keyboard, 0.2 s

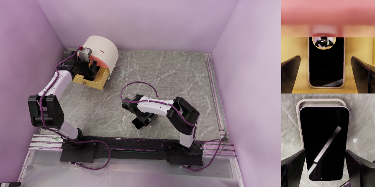R 30 937 326, 33 92 22, 60 -2 -80, 72. L -317 817 597, 22 69 69, 95 0 -30, 89. Camera 974, 1 88 47, 100 -1 0

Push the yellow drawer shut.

R> f2 x14 L> a6 r26 s23
